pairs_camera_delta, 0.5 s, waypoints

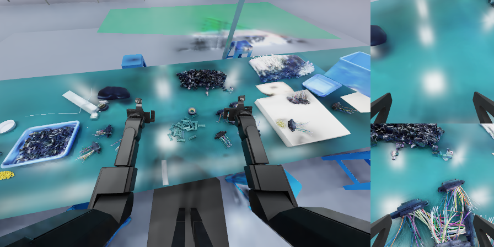R 298 -88 633, 10 -49 87, 99 -5 -14, 99. L -253 -72 638, -10 -45 89, 99 6 14, 99. Base. Camera 628, 0 -50 -87

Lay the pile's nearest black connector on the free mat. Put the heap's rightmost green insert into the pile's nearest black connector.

R: position x=+1 y=-1 z=+0 rotation rx=+0.2 ry=+0.0 rz=+0.0 | L: position x=-1 y=+0 z=+0 rotation rx=+0.1 ry=+0.1 rz=-0.1 | base forward=+14 left=+3 turn_left=-0.2
